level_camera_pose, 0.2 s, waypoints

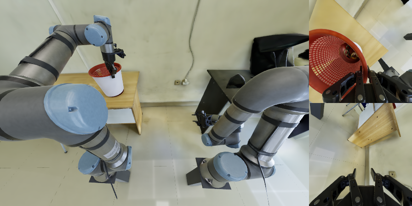R 328 684 475, -51 64 57, -8 -69 72, 53. L -318 339 617, -18 98 -1, 67 12 -73, 18. Camera 548, -2 72 70, 100 3 0
R582671369449564557492431572053 L421585404482598499567512427018

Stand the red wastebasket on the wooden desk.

R582671369449565556492431572053 L422583404482598499567511427043
